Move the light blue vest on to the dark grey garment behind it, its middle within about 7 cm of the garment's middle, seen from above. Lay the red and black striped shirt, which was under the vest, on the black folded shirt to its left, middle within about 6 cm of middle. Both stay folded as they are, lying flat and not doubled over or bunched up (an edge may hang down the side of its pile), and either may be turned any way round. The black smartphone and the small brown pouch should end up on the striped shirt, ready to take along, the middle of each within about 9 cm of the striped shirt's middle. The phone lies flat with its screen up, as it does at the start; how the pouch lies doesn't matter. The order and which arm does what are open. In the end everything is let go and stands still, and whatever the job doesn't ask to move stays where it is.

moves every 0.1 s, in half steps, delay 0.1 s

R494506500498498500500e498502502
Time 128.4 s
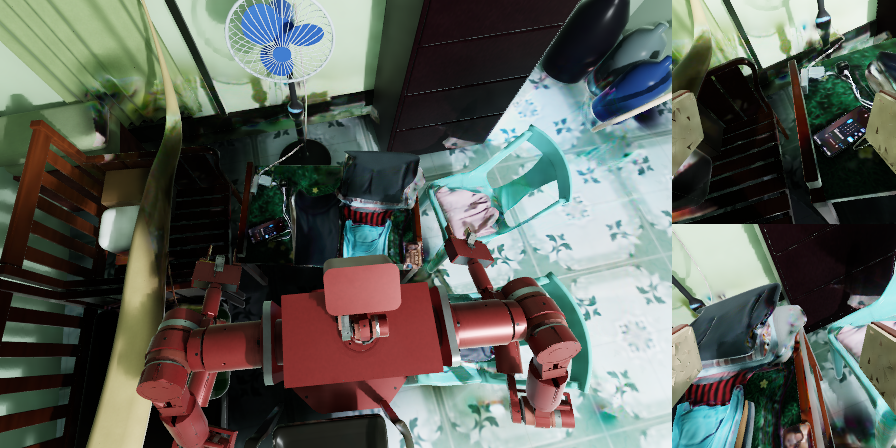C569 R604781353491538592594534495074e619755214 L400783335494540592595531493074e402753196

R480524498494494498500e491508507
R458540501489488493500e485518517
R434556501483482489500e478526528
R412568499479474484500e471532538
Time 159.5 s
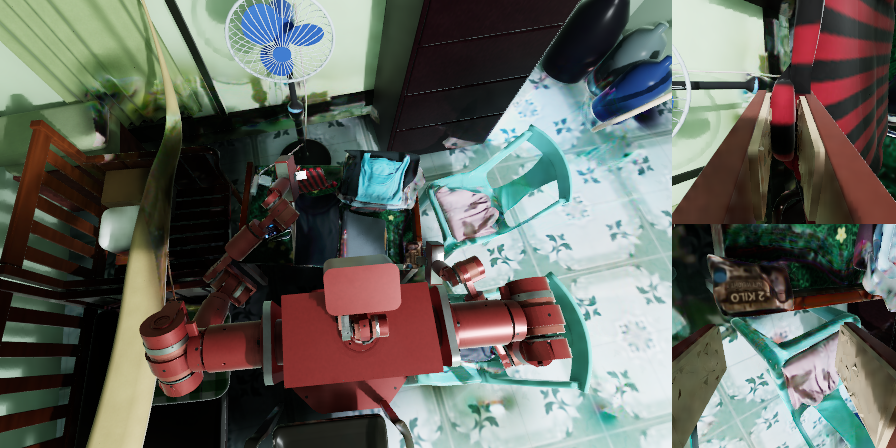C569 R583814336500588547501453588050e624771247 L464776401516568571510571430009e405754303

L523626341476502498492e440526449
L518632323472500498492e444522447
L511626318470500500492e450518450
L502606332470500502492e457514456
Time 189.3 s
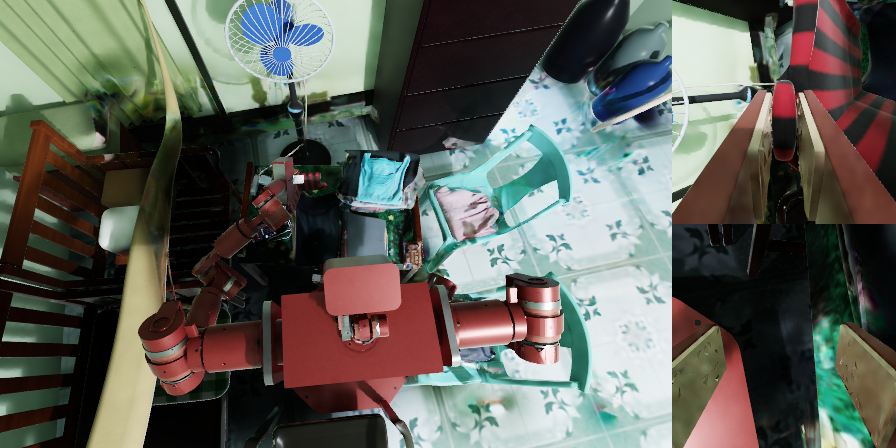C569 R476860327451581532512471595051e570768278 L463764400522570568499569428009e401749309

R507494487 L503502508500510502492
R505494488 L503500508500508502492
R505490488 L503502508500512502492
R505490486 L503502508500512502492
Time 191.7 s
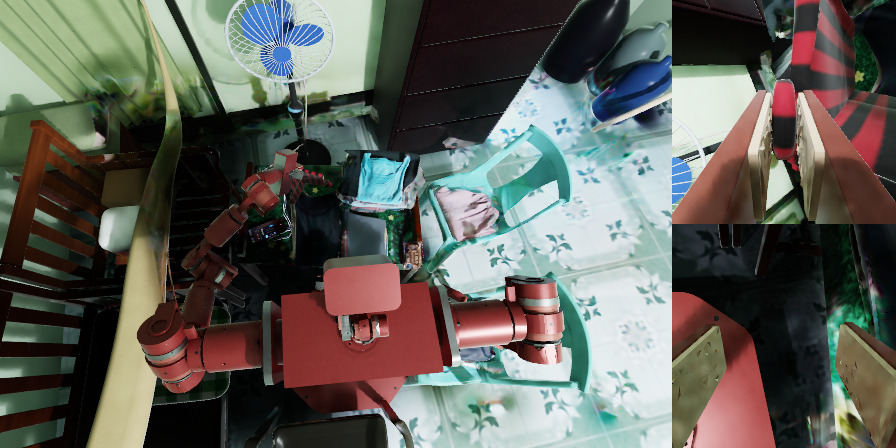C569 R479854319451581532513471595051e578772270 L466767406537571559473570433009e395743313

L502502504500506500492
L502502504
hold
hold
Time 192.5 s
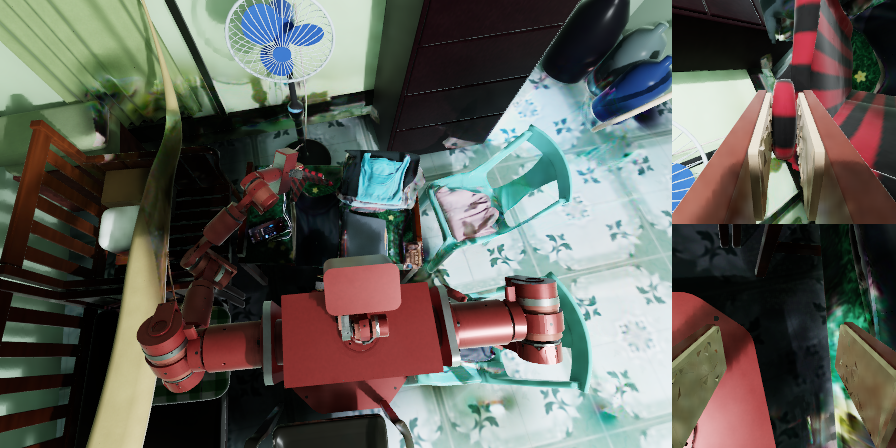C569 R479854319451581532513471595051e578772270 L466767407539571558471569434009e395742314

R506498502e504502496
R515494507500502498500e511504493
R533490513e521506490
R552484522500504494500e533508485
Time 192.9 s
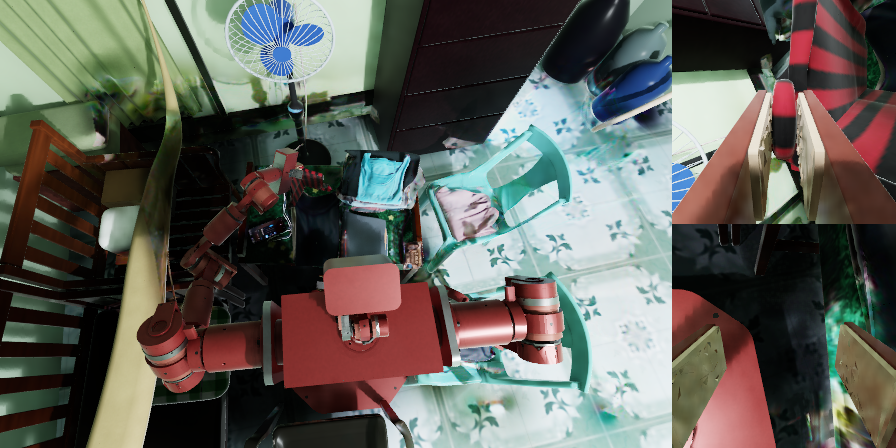C569 R481853320452581532513471595051e580772268 L466767407539571558471569434009e395742314

R574480528499506492500e540510481
R591474536501506490500e548510476
R613472539501506486500e556508472
R633466543503506484500e561506471
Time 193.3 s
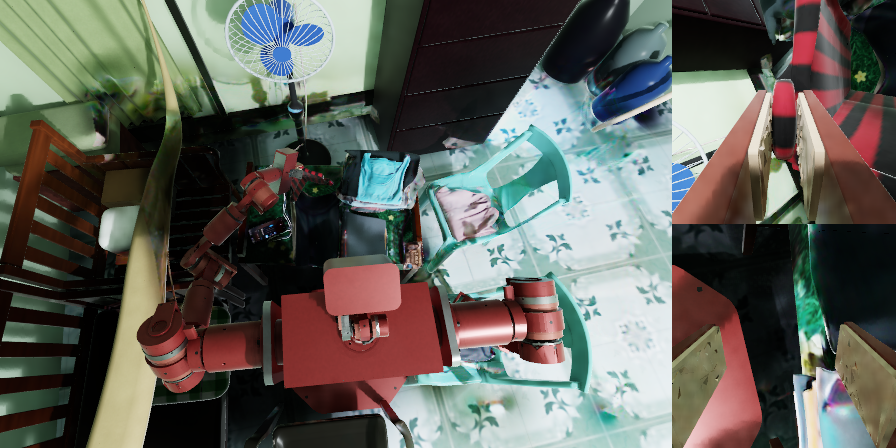C569 R501847327459585534515469594051e591774263 L466767407539571558471569434009e395742314

R649458542505506482500e567504467
R662452537506504478500e569500466
R668448532506504476500e569498466
R671442524508504477500e569494466
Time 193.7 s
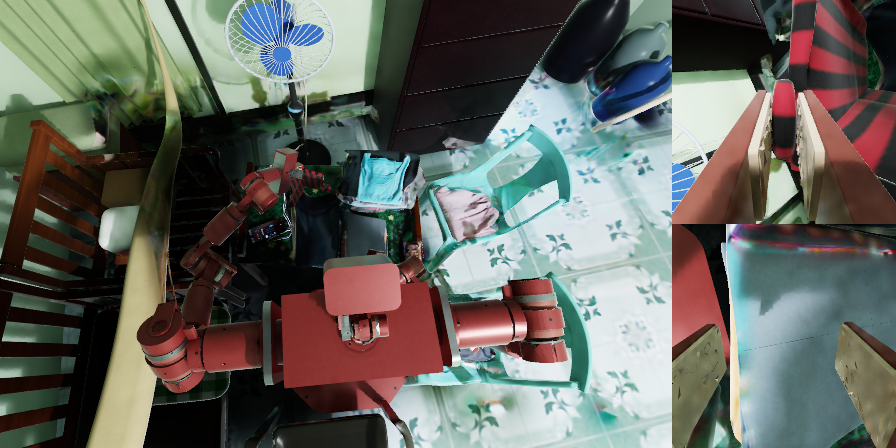C569 R534836336474588540513463592051e604775257 L466767407539571558471569434009e395742314

R667438514508502475500e567490467
R656436505506502474500e563488471
R641436499506502476500e556488474
R619440496506500478500e550486478
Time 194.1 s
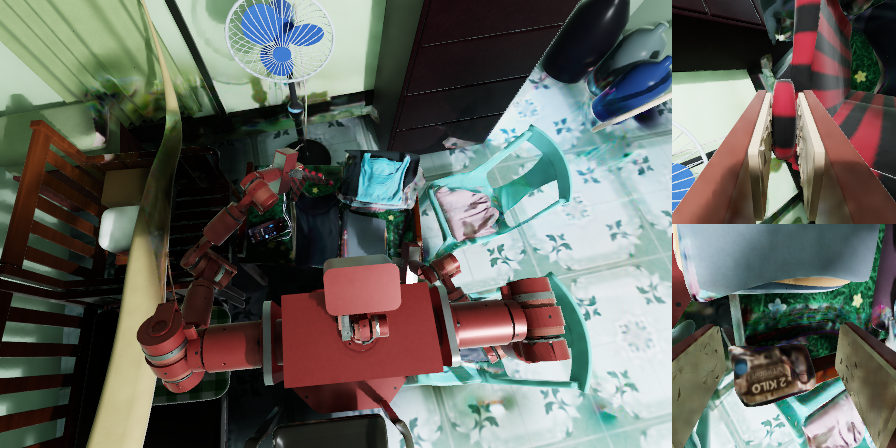C569 R563824338488589544507456590051e616773251 L466767407539571558471569434009e395742314

R595450492506500480500e540488481
R569462494505500484500e529490486
R541478495503500492500e517494491
R514492497e506498497
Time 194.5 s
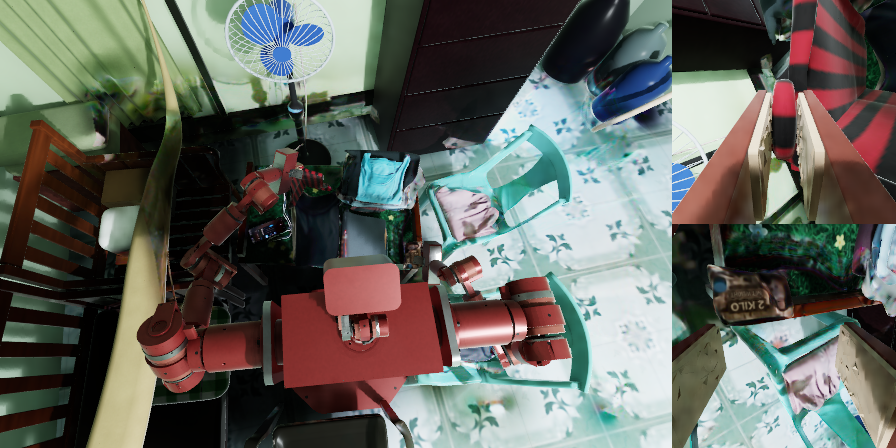C569 R582814337500588548501452588051e623771248 L466767407539571558471569434009e395742314

hold
hold
hold
hold
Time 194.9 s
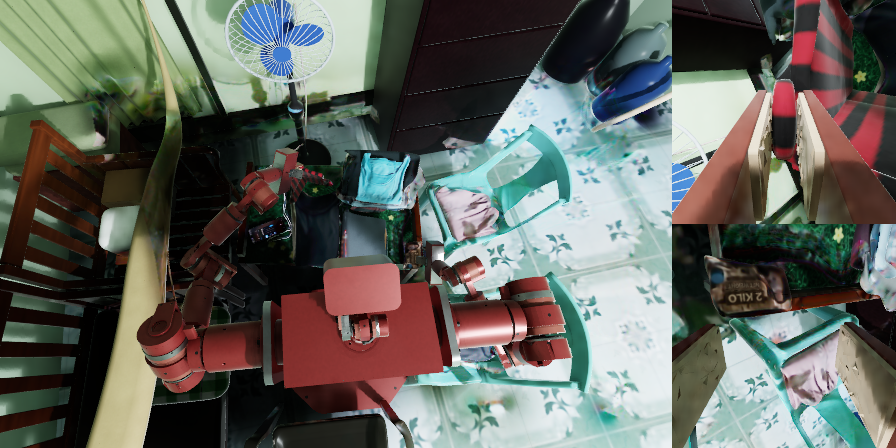C569 R583814337500588548501452588051e624771247 L466767407539571558471569434009e395742314

hold
hold
hold
hold
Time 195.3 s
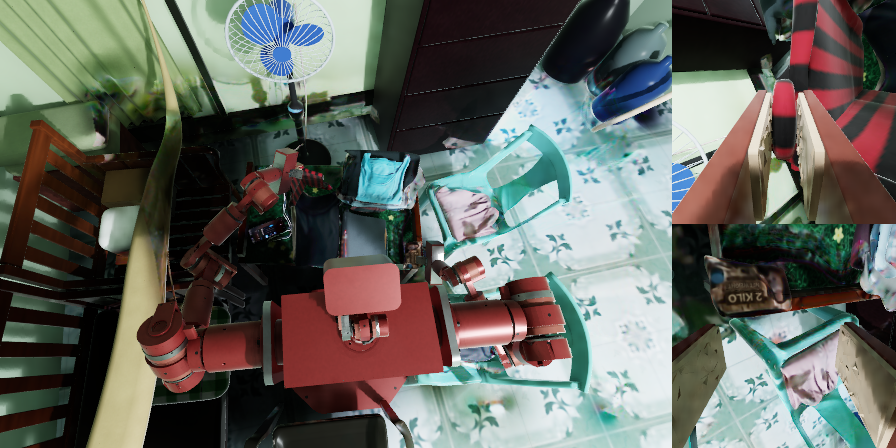C569 R583814337500588548501452588051e624771247 L466767407539571558471569434009e395742314

hold
hold
hold
hold
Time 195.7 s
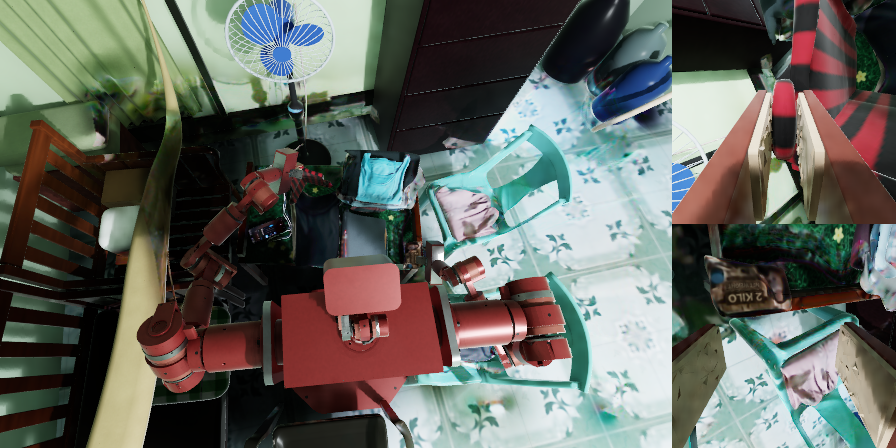C569 R583814337500588548501452588051e624771247 L466767407539571558471569434009e395742314

hold
hold
hold
hold
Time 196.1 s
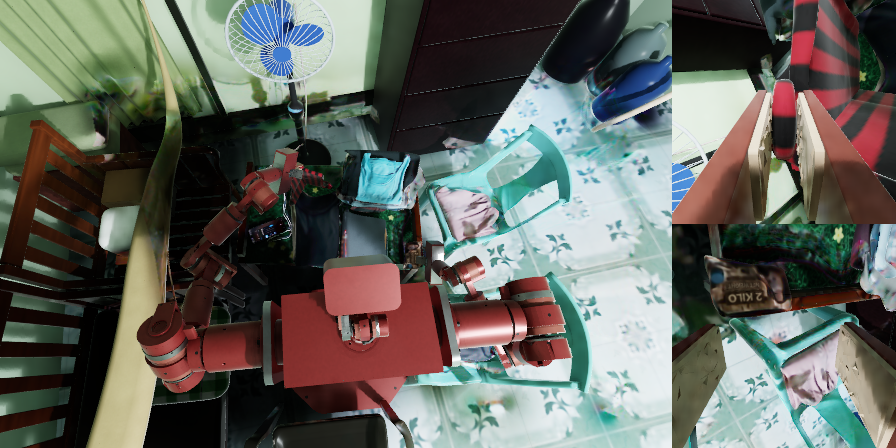C569 R583814337500588548501452588051e624771247 L466767407539571558471569434009e395742314

hold
hold
hold
hold
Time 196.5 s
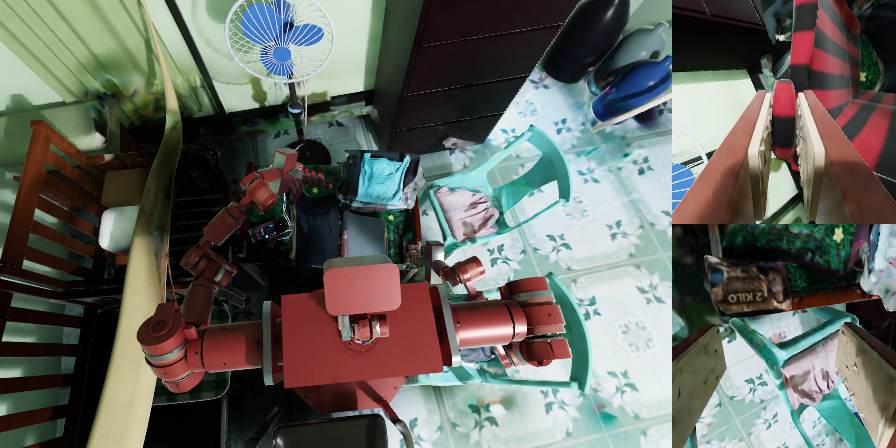C569 R583814337500588548501452588051e624771247 L466767407539571558471569434009e395742314

hold
hold
hold
hold
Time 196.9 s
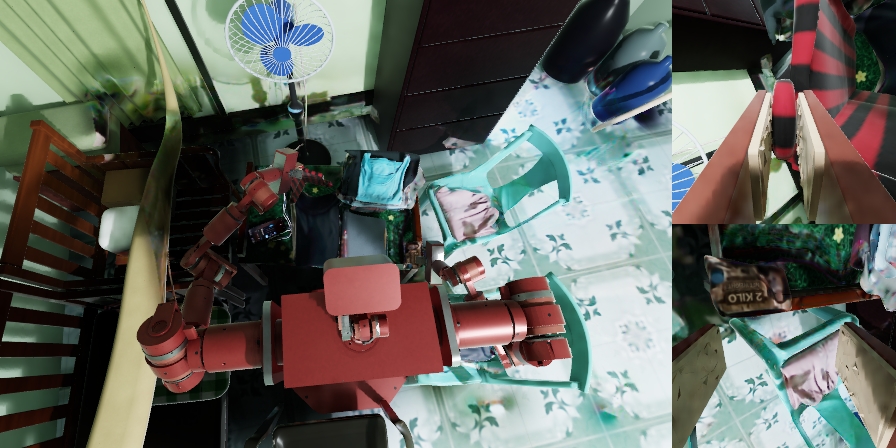C569 R583814337500588548501452588051e624771247 L466767407539571558471569434009e395742314

hold
hold
hold
hold
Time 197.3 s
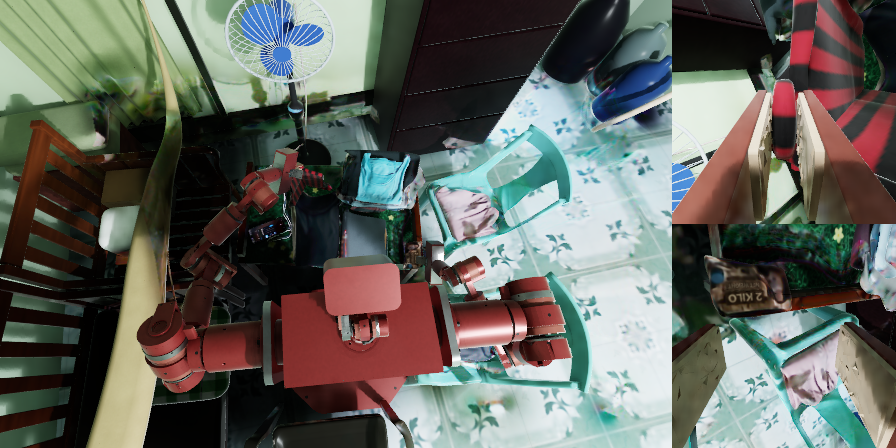C569 R583814337500588548501452588051e624771247 L466767407539571558471569434009e395742314

hold
hold
hold
hold
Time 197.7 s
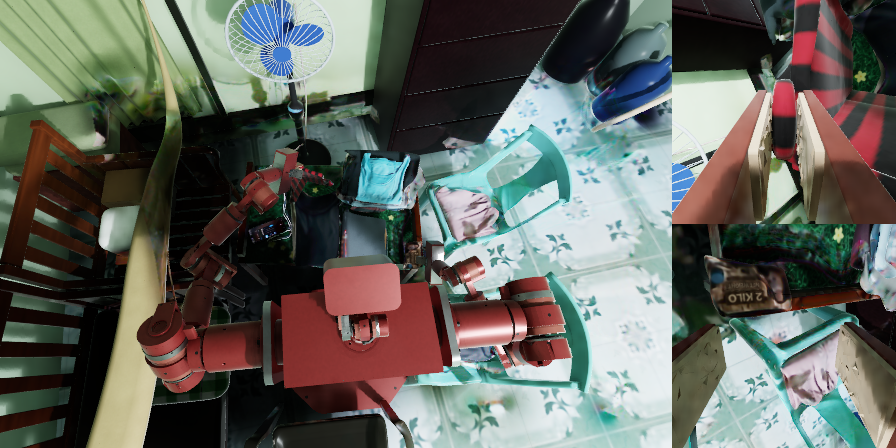C569 R583814337500588548501452588051e624771247 L466767407539571558471569434009e395742314

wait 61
L500506502500504500492
L500510504500508500492
L500510504
L500510504498504500492
L500510502500506500492
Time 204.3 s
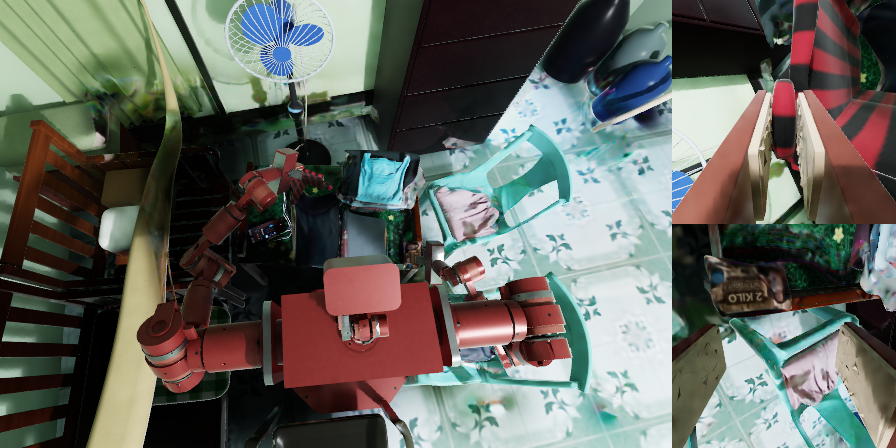C569 R583814337500588548501452588051e624771247 L466769408541572556468569435009e394742314

L500508504
L498508504500504500492
L498508502
L500506502498502500492
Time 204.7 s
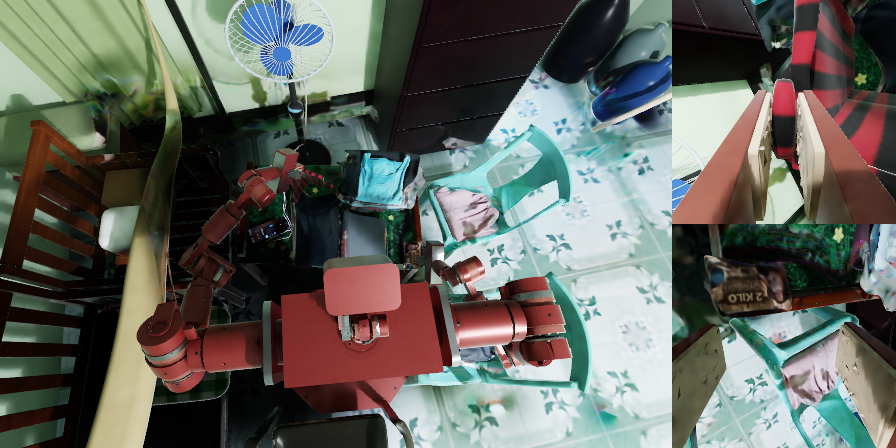C569 R583814337500588548501452588051e624771247 L466771409543571555466569436009e394741314

L500506502500504500492
L500506502
L500506500
L500504500500502500492
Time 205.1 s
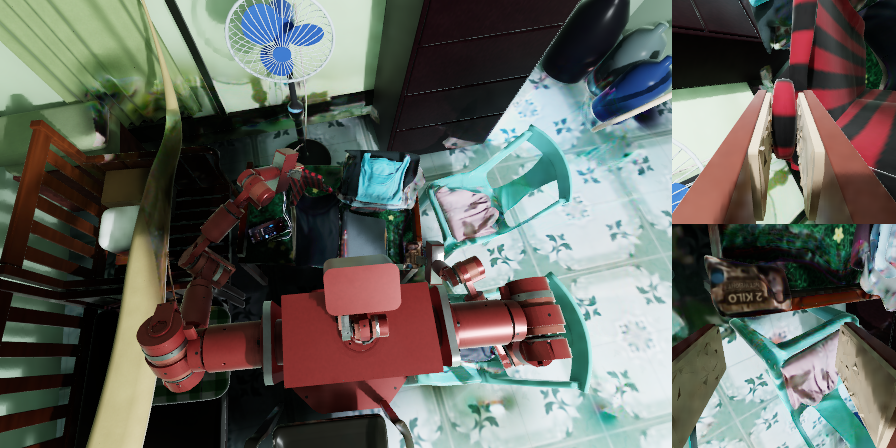C569 R583814337500588548501452588051e624771247 L466771409544571555465570437009e394741314

L500504502
L500504502498502500492
L500504500
L500504502500502500492
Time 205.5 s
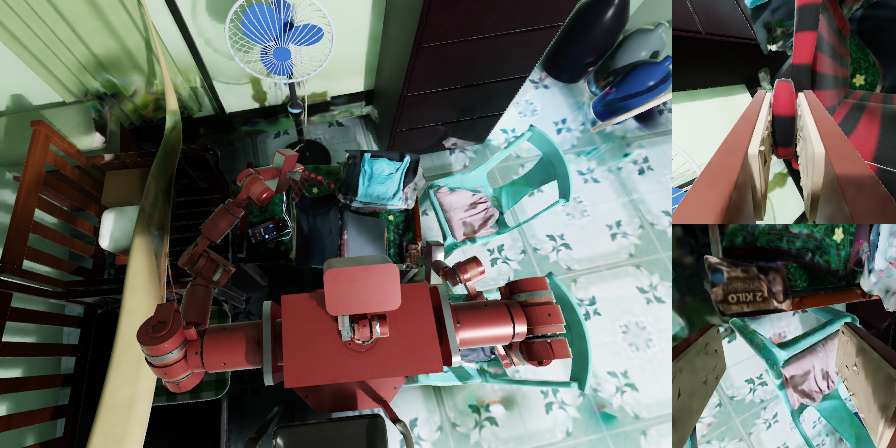C569 R583814337500588548501452588051e624771247 L466773409545572553464569437009e394741314

L500504502
L500504502500502500492
L500504500
L500504500500502500492
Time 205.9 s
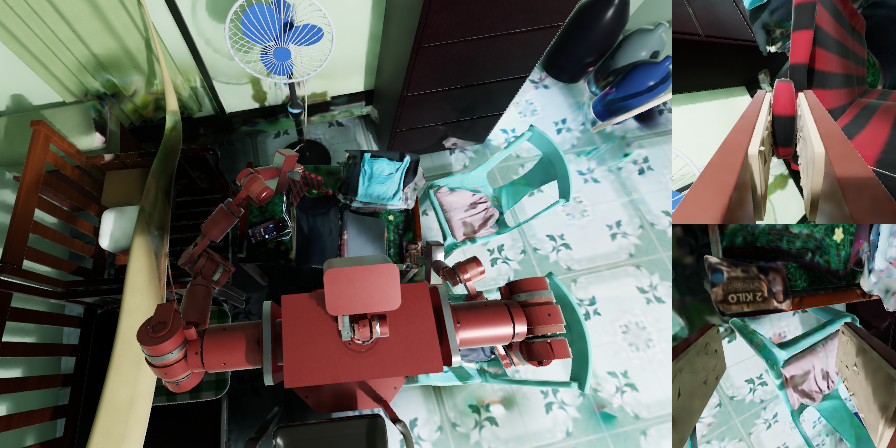C569 R583814337500588548501452588051e624771247 L466774410545572553463569438009e394741314

L500506502
hold
hold
hold
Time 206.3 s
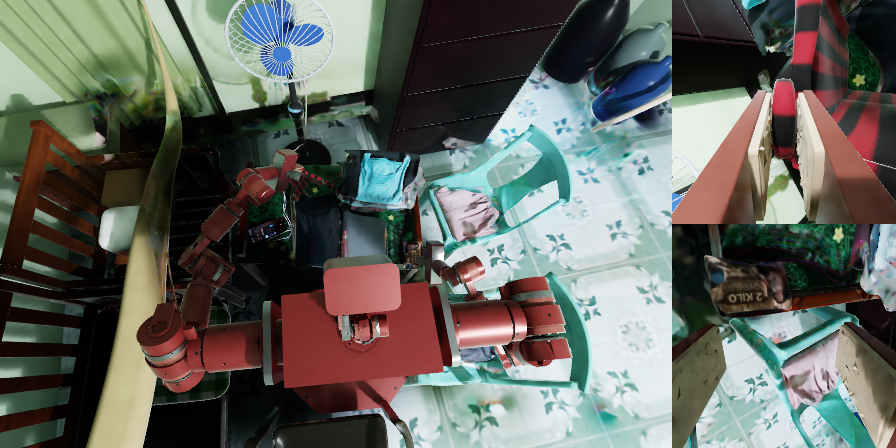C569 R583814337500588548501452588051e624771247 L466774410546572552463569438009e394741314

hold
hold
hold
hold
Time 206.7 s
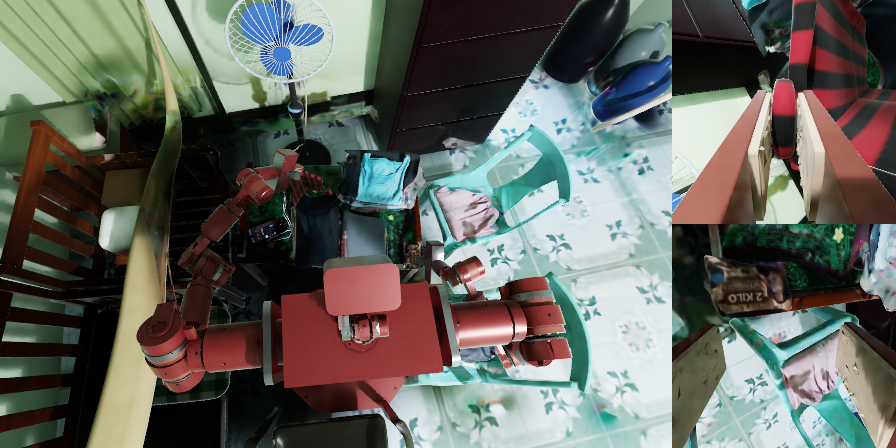C569 R583814337500588548501452588051e624771247 L466774410546572552463569438009e394741314

hold
hold
hold
hold
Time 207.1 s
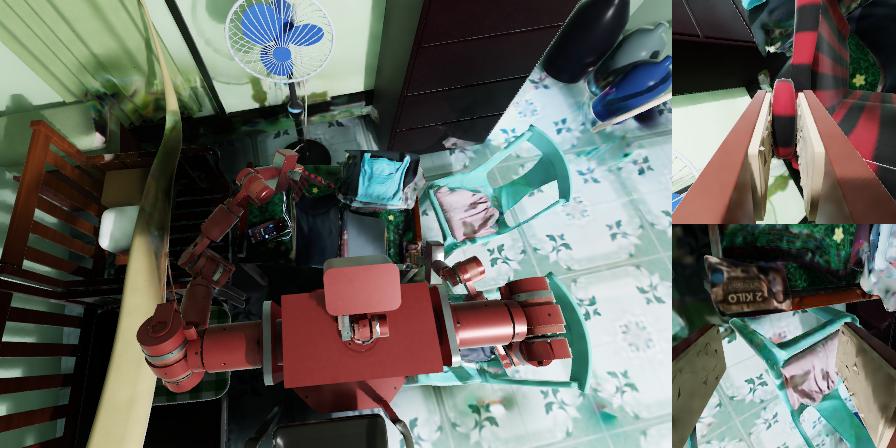C569 R583814337500588548501452588051e624771247 L466774410546572552463569438009e394741314

hold
hold
hold
hold
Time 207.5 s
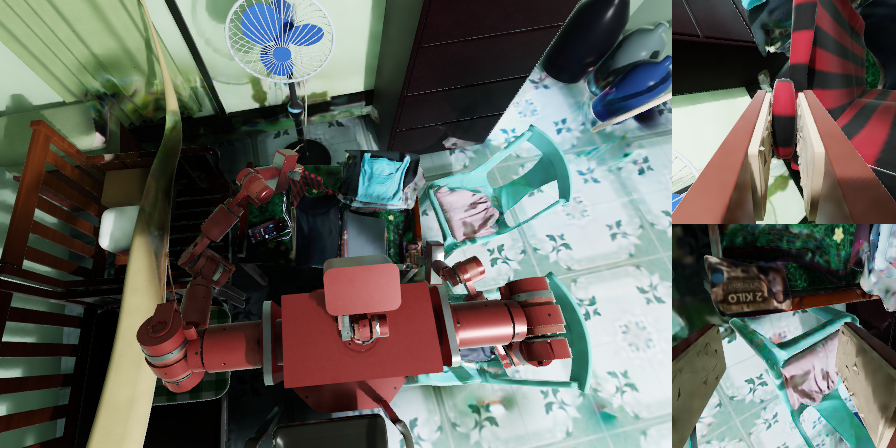C569 R583814337500588548501452588051e624771247 L466774410546572552463569438009e394741314

hold
hold
hold
hold
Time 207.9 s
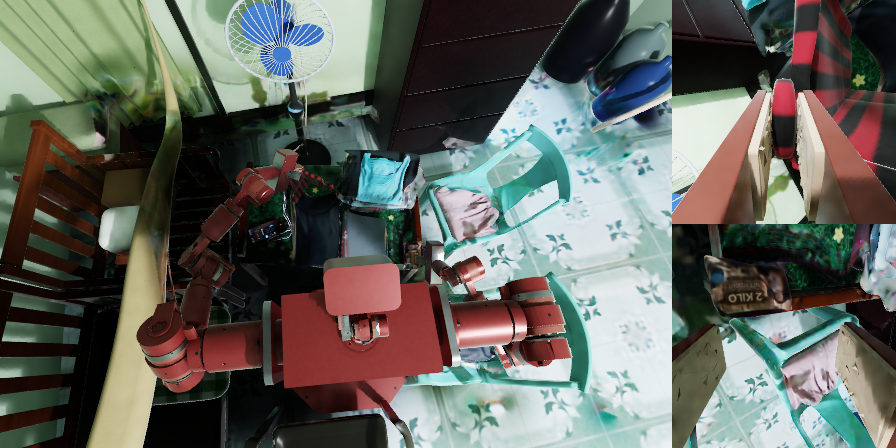C569 R583814337500588548501452588051e624771247 L466774410546572552463569438009e394741314

hold
hold
hold
hold
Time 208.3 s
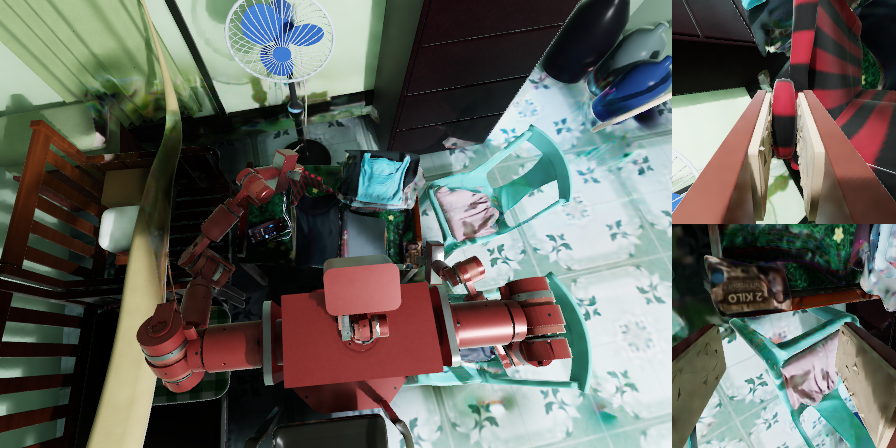C569 R583814337500588548501452588051e624771247 L466774410546572552463569438009e394741314

hold
hold
hold
hold
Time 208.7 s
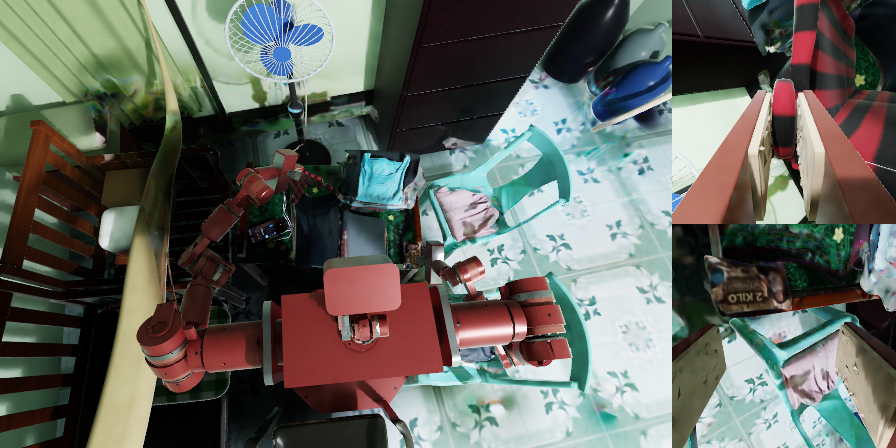C569 R583814337500588548501452588051e624771247 L466774410546572552463569438009e394741314

hold
hold
hold
hold
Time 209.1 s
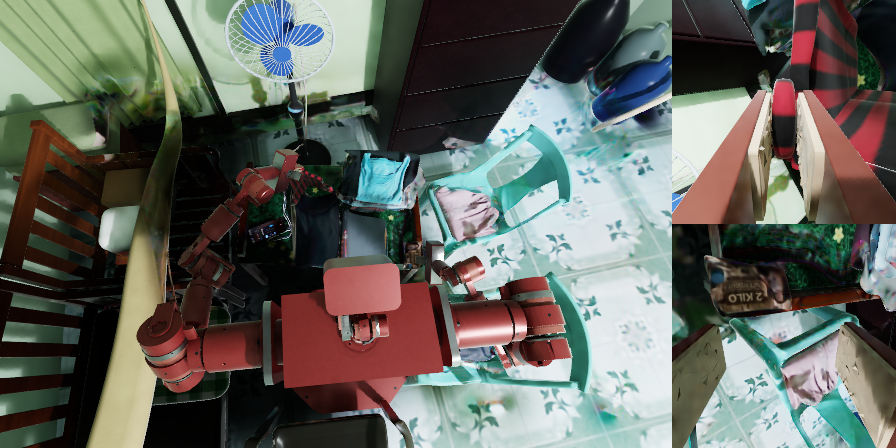C569 R583814337500588548501452588051e624771247 L466774410546572552463569438009e394741314

hold
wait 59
L500506498500502500492
L498512496
L498514494
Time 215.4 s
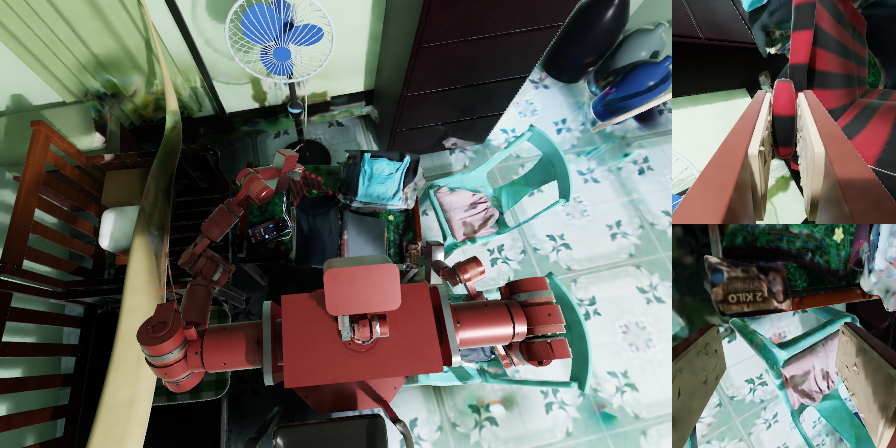C569 R583814337500588548501452588051e624771247 L466775410546572552462569439009e394741314

L501516490
L501512484498498498492
L501508482498494498492
L502508480498494500492
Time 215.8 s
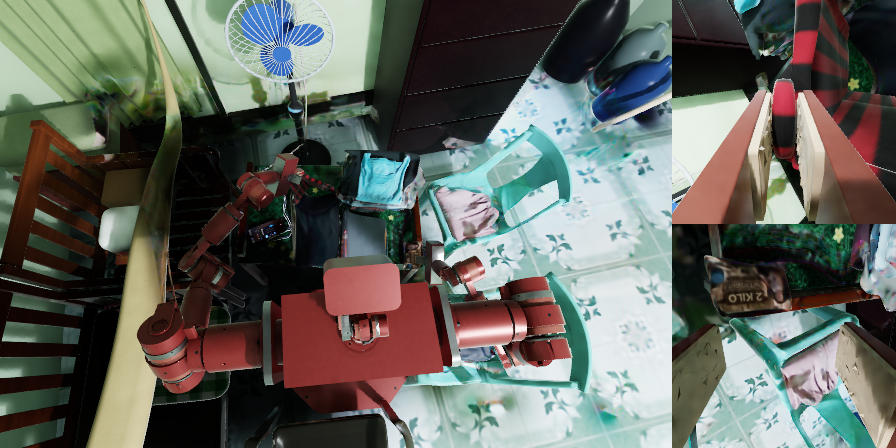C569 R583814337500588548501452588051e624771247 L466778407546572552463569437009e393743312

L500508478496496500492
L500506480496496500492
L502506480498496500492
L501504488
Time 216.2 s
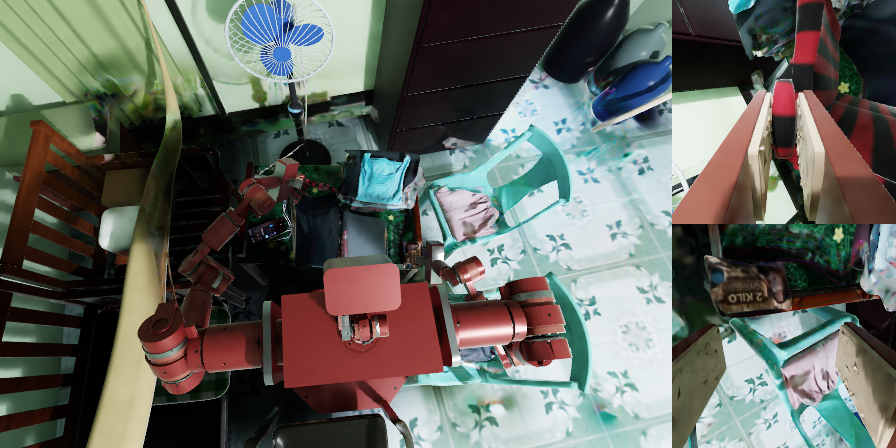C569 R583814337500588548501452588051e624771247 L467779403545573552466568435009e393746310

L499506488498496500492
L499504486
L501504488498498500492
L501504488
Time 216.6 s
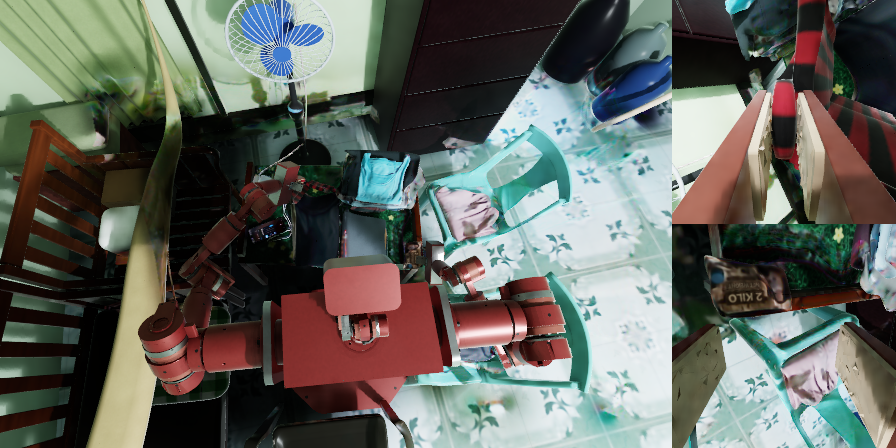C569 R583814337500588548501452588051e624771247 L467780400544573553467567434009e392747308

L501504488498496500492
L499506490
L501504490
L501502490498498500492
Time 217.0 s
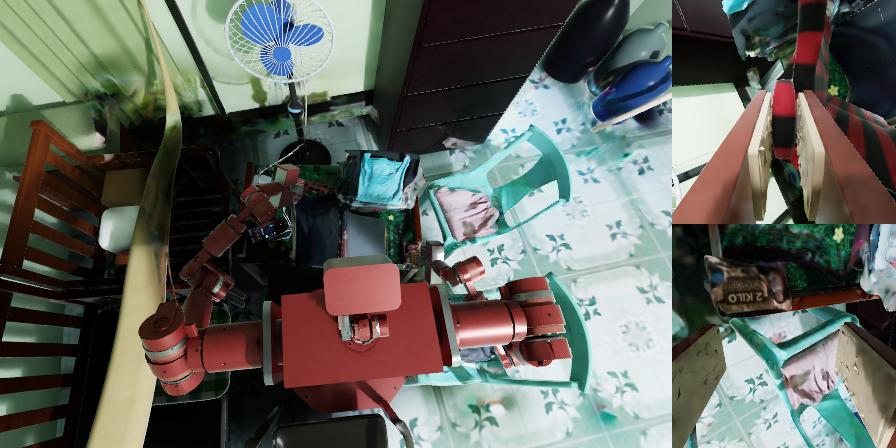C569 R583814337500588548501452588051e624771247 L467780398543573553469567433009e392748307

L501502492
L500504494
L498504494498498500492
L500502494
